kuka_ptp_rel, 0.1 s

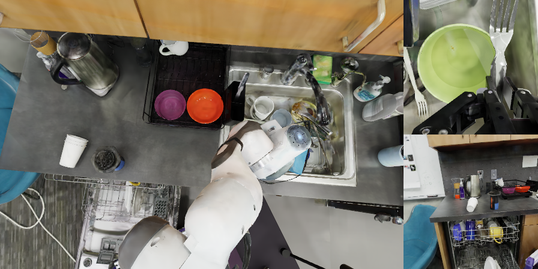R joints -19 15 -43 -131 20 140 -122, 244 -465 168, 1 1 -100, -71 70 0, 17. Camera 230 -193 1123, 19 -8 -98, -42 -91 0

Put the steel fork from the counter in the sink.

PTP_REL {A1 -0.02, A2 0.05, A3 0.04, A4 0.00, A5 0.03, A6 0.05, A7 0.00}
GRIP(0.0)
